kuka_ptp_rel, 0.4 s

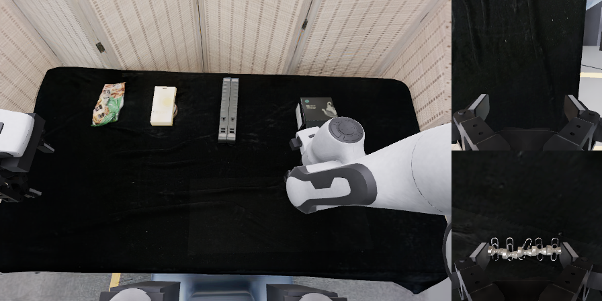R joints -22 10 20 -156 -15 166 -51, 394 -239 41, 1 -1 -100, 31 -95 1, 77. L joints 9 -42 14 -153 9 112 61, 303 383 321, 1 -2 -100, -100 0 -1, 85. Camera 129 7 842, 40 0 -91, 2 -100 1

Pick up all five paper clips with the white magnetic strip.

R: PTP_REL {A1 0.48, A2 0.82, A3 -0.40, A4 0.49, A5 -0.51, A6 0.24, A7 0.49}
R: GRIP(36.8)
